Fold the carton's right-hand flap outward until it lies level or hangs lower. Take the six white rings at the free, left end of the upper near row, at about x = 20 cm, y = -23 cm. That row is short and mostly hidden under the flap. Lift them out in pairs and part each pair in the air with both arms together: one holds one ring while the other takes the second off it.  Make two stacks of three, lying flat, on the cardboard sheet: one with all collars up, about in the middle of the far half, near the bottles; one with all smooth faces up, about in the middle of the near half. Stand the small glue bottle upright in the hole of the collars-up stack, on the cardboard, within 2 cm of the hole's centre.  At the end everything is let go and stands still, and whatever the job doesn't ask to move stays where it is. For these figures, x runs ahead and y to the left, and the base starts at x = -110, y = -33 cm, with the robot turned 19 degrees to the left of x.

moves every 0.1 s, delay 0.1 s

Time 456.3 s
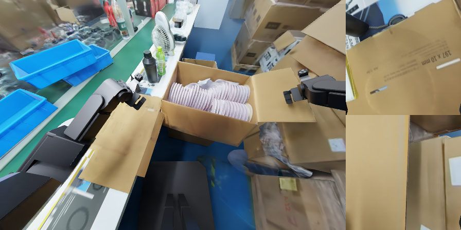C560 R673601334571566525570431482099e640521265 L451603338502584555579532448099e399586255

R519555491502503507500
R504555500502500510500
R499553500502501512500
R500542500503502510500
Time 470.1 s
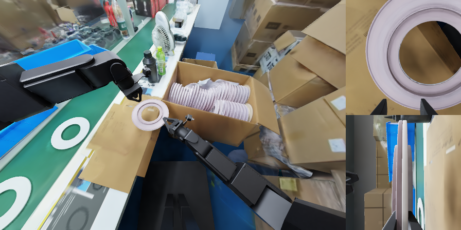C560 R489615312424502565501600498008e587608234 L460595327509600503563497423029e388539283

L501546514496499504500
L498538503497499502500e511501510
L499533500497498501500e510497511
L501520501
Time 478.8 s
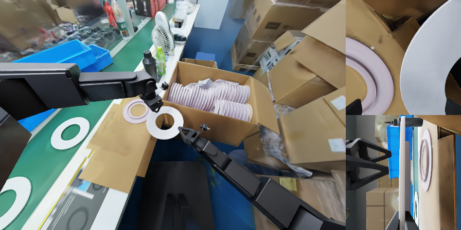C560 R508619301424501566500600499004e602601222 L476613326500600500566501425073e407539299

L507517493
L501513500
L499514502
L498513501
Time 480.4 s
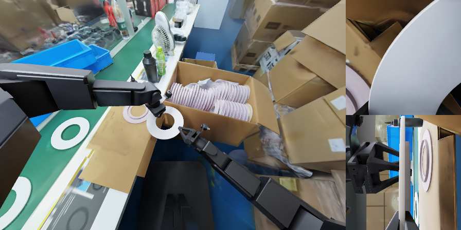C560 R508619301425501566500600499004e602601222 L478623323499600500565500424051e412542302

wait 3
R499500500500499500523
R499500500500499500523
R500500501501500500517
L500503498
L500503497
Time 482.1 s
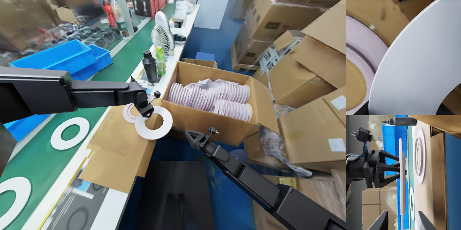C560 R518617295424508565506600494025e613594218 L461623322501600500564500423051e398537293

R528462545498499480500 L443506453
R531458555500498478500 L450509445
R529463553500498477500 L451512441e464496446
R531478544498498476500 L452513445e469496447
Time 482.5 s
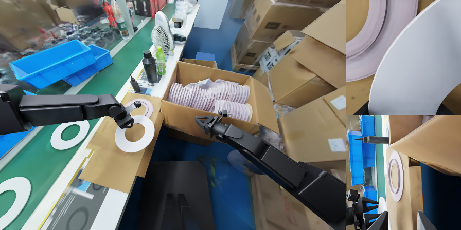C560 R531610312431539562538591485025e623584233 L438625306500600502564501423051e382533275

R533485537498498476500 L455514451
R536494529496499475500 L461514466
R536499525495499475500 L465517473
R537501524495498474500 L475520481
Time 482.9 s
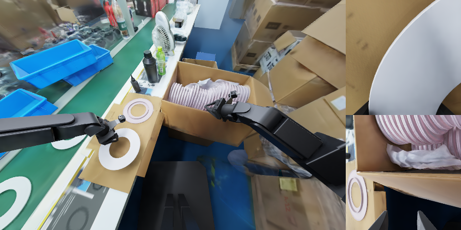C560 R546608325449566556568570479025e628573251 L423630290502600501564500423051e373530259

R540504524495499473500 L478520490499498503490
R539507523495500473500 L486516496500498503490
R536511520494500474500 L491513496
R531513516495500477500 L495508498
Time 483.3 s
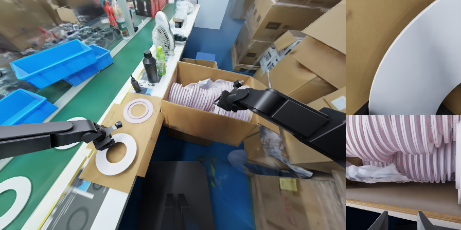C560 R561611333478585548589538475025e629561267 L418636286501600501565500424051e372531257

R527513514495500479500 L497505500
R518521509495499483500 L497504500
R510526510498499486500 L497504500
R502532505498499491500 L497504500500500501521
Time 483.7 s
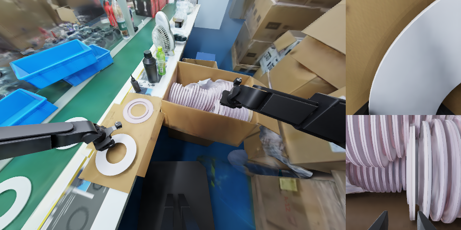C560 R573617337503591542596510473025e626553277 L418636286500600500565500424051e372531257

R499532503498499494500 L498504499500501500521
R500523503499500496500 L499496499499501500518
R498519498498500497500 L498489499
R496512498 L500478502
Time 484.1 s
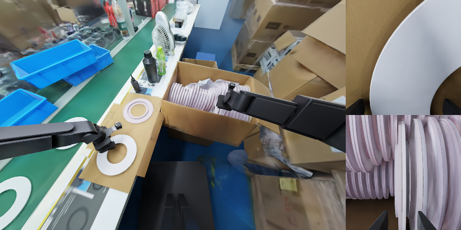C560 R575626339511591541596501472025e622556280 L417637285499600499564500423069e372531257

R494506499 L501468502
R495504498 L500471502503499499500
R495504498 L501479503503499498500
R494504498 L503488501
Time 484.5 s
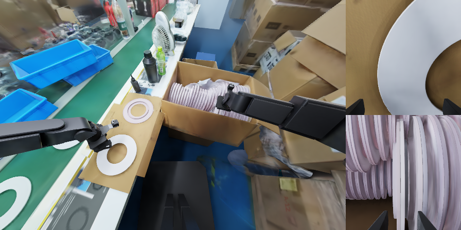C560 R575628339512591540596500472025e621557281 L417629285498600499564500423069e371527254

R494504498 L501491502
R495503498 L500494501
R497502499 L500494502
L500494501
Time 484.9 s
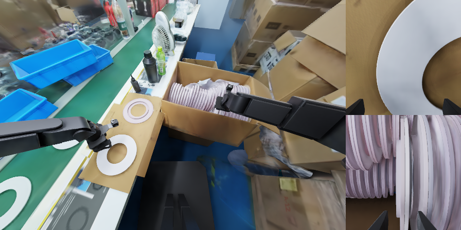C560 R574628339511591540596500473025e621557281 L417628285499600499564500423069e370526253

L500494502
L500496501
L500498501
hold
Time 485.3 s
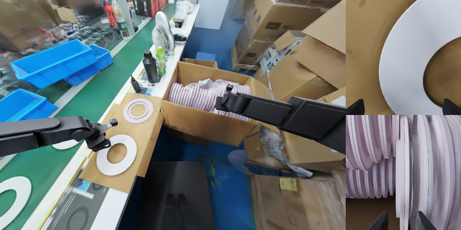C560 R574628339511591540596500473025e621557281 L417627285500600500564500423069e370526252

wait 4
R500501503
R500502506
R502502506
R503501507
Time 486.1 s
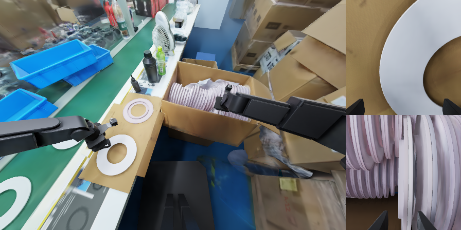C560 R573629339511591540596500473025e620558281 L417627285500600500564500424069e370526252

R504502508
R503502509
R503503509
R503503508
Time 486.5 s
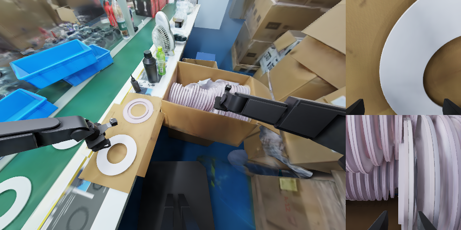C560 R573631341511591540596500473025e620558282 L417627285500600500564500424069e370526252

R504503507
R504504506
R503506504
R502506503
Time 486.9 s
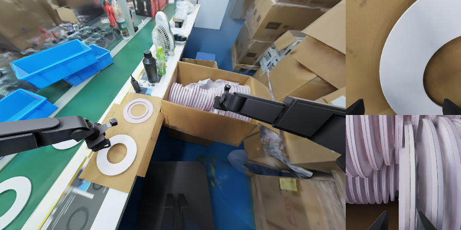C560 R574632343511591540596500473025e619559282 L417627285500600500564500424069e370526252

R501507501
R501507502
R501506502
R501506502
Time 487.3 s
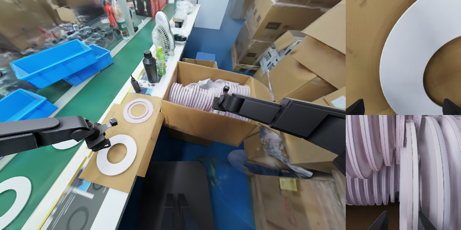C560 R573635343511591540596500473025e618560283 L417627285500600500564500424069e370526252

R501506502
R500506501
R500507501
R501506503
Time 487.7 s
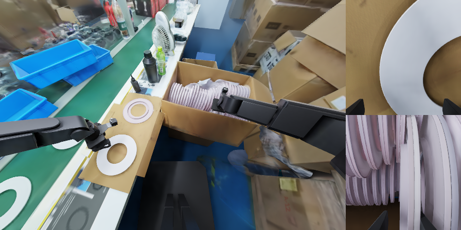C560 R573638343511591540596500474025e617561283 L417627285500600500564500424069e370526252

R502504502
R502501502
R502499502
R502499502
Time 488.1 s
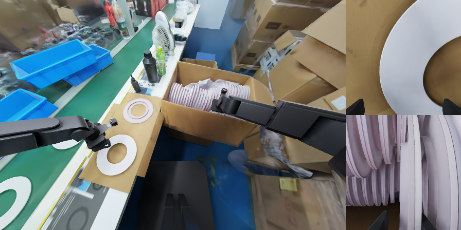C560 R573639343511591540596500473025e616562283 L417627285500600500564500424069e370526252

R502499503
R502499502
R502499502
R501499502
hold
R501500501500501500475
R500500501500501500475
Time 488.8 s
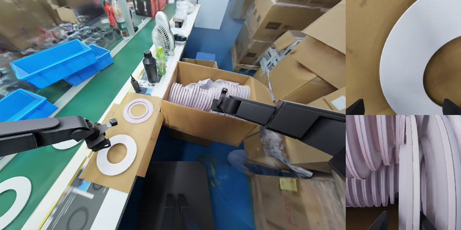C560 R573639343511591540596500473019e616562283 L417627285500600500564500424069e370526252

R499500500500500500489
R498500501500500501493
R498500500500500501493
R498500500500500500493
R498494501 L501498501
R498488502 L502495501
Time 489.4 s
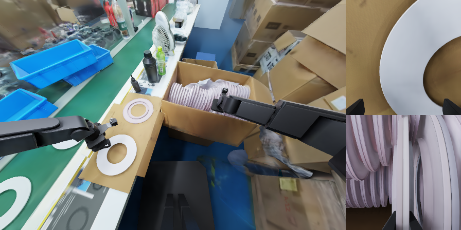C560 R574639343512591539596500472008e616562283 L417627285500600500565500424069e370525252

R498476505501500502493 L504488503501500499500
R498463508502499504493 L506483504502500498500
R498455510503499505493 L509475507503500497500
R497450513504499506493 L512471508503500497500
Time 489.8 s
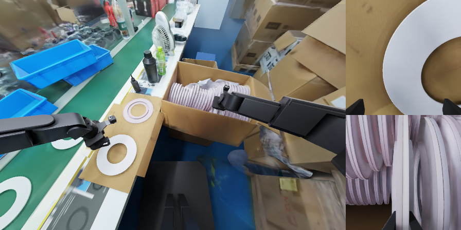C560 R573632344510592539596501472008e618559283 L418621286501600501565500424069e369523250

R497445515505500511493 L516466513504501496500
R500440516506501514493 L521464515504501495500
R502442514508502518493 L524465519506501495500
R493446512510500523493 L527467520506501495500
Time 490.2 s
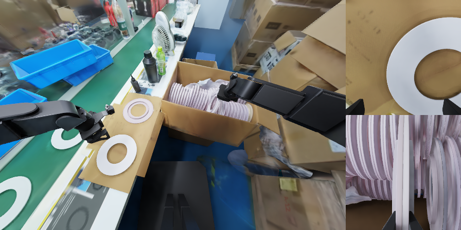C560 R571614348495591542594519471009e624552280 L425608291507600505565499424069e369520248

R489455508511499526493 L530471522505502495487
R480460505512497528492 L535474525505503495487
R470464506513496529491 L539477526504503495484
R469470507512497529491 L539479526504503495492
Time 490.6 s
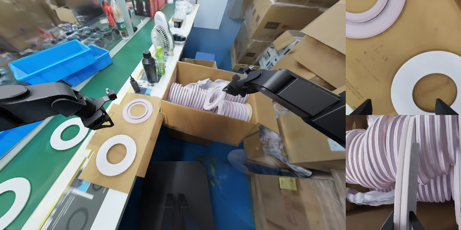C560 R569600352465577553580554474010e631554268 L435596300513598511567500425054e370519251

R478496498507501526493 L537483526505503496488
R477512493504502525493 L537485524504503496493e513513532
R464514487504500526493e479553474 L534489521502503497490e513514530
R457511485506500527493e470560473 L531494521502501496494
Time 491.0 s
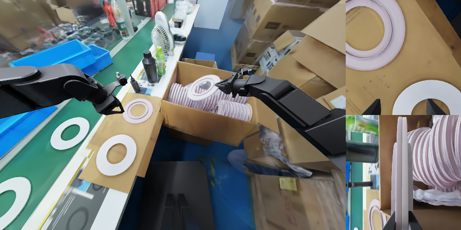C560 R556595352439550562553583485008e629567259 L448587310519597518565501424039e374521262

R448514477506500526493 L525500517501500497493
R446516472504500523493 L520501517
R447515467504500520493 L516501514
R447516464503500518493e457544467 L514502512500500499500
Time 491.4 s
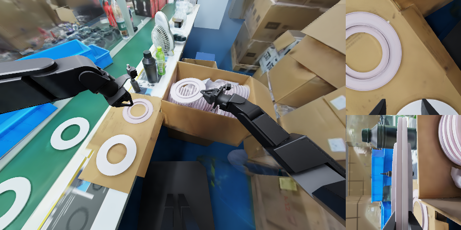C560 R535600343427519566520598495008e616588248 L456586315522596519565500424031e378524270

R446519460501499512493e458537468 L510501510
R444516461501499510493 L508501509
R445513462502498505493 L506501507
R444514463500498504493 L504501506
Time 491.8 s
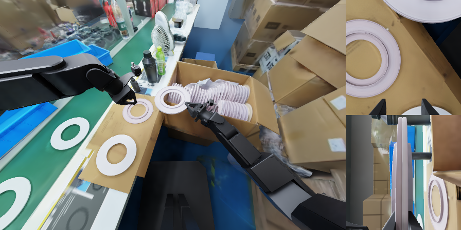C560 R515607329426504567504600498008e600601237 L459586318523595519565500424031e380525273

R447514465499497503493 L503502505
R453514469499498502493 L503502504
R465512477 L503502504
R471511480 L503502504
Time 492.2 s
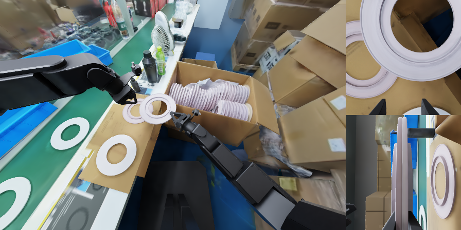C560 R496611317425501567501600499008e589607232 L459586318523595519565500424031e380525274

R480508486 L502502503
R486504490 L501501501
R493502494
R496501496
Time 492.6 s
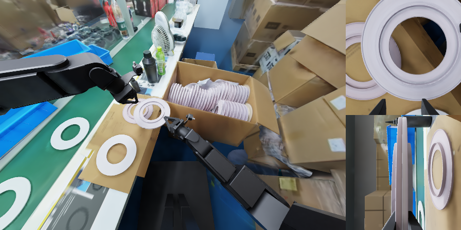C560 R490614313425502566501600498008e584609231 L460586319523595519565500424031e381525275

R497500497
R497500497
R497500497
R497500497
R498500497
R499499498
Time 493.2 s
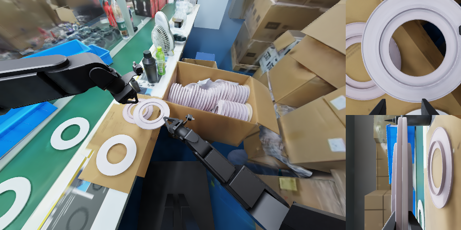C560 R489615313425502566501600498008e584609230 L460586319523595519565500424031e381525275

hold
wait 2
L500503504499501501500
L501506508497501503500
L502513518493500507500
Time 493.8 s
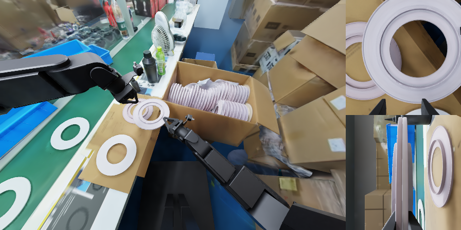C560 R489615312425502566501600498008e584609230 L460587320522596518565500424031e382526277

L504519526489500509500
L504532532488499511500
L501542534488498512500
L498545523491498509500e530507529
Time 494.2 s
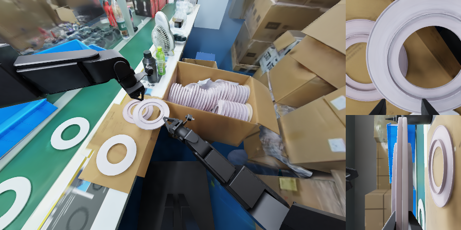C560 R489614312425502566501600498008e584609230 L463595329509600504563497422031e391528288

L496544513495497505500e520508517
L492537501497499503500
L494528500
L496522497
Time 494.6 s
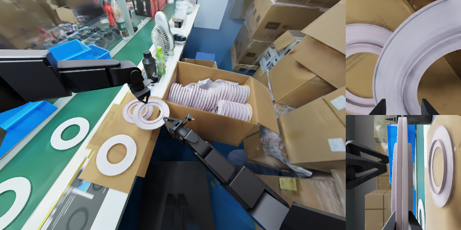C560 R489614312425502566501600498008e584609230 L463609334504600498565496424031e399531295

L498519496
L498515497e505502504
L498514497e505500504
L498509496
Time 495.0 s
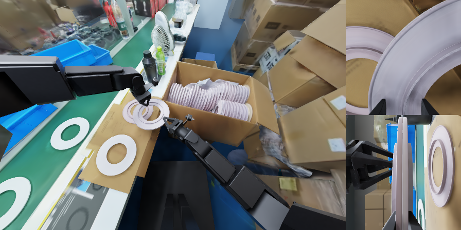C560 R489615312425502566501600498008e584609230 L462615334504600498565496424031e400533296

R500498502 L498504499
R500497502 L498503498
R500498501 L498503498
L498503498499500501470
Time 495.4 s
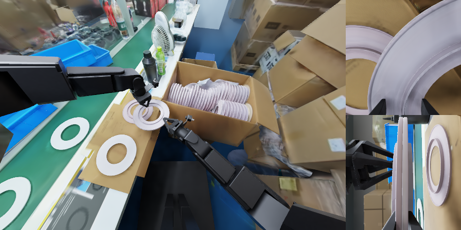C560 R489615312425503566501600497008e584609230 L462615334504600498564496424031e401533296

L498503498499500501470
L498503499500500501484
L497502500500499501495
L497502499499499501495
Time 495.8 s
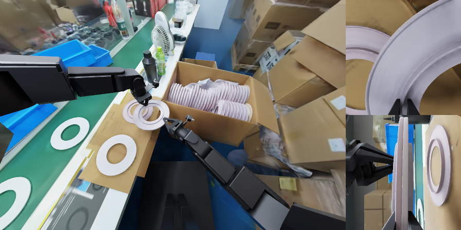C560 R489615312425503566501600498008e584609230 L463616333504600497564496423006e401533297

L497502500500500501495
L497502500
L498501500
L498501500
L498501500
L498501500
L498501500
L498501500
L498501500
R500499501501500501509 L498494500
L498488500
L495489504
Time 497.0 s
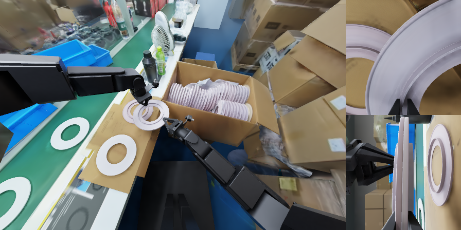C560 R489614312425501566500600499009e584609230 L463615333503600497564496423006e401533297

R500504500 L491492509
R500506501 L482494516
R500506501 L474494523501497500495
R502507501 L467494528502495501495
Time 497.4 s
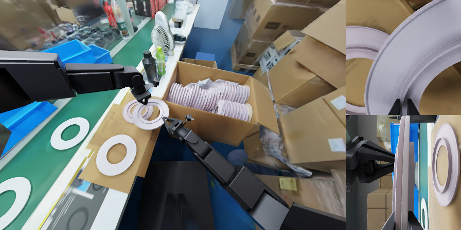C560 R488613312425500566499600499009e583609230 L462614334504600495560493420006e401531297

R503509500 L460494531503493502495
R505510499 L453495533504492503495
R505511498498500498500 L450495532504493503495
R511511494498500498490 L459498524503495502495
